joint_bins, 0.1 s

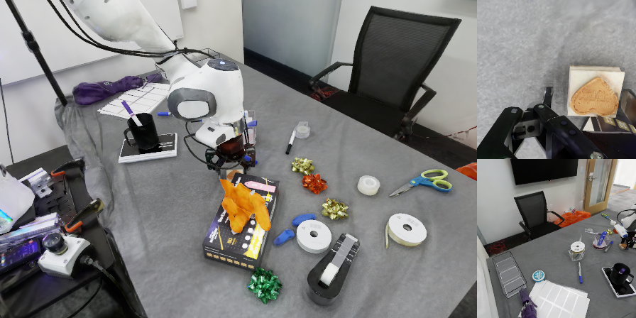R joints -11 41 -11 -111 11 150 92, 563 -239 22, -2 -2 -100, 83 -56 0, 74. Camera 268 -735 604, 40 63 -67, 81 -58 -5

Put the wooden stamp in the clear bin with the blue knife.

128 128 128 128 128 128 128 98
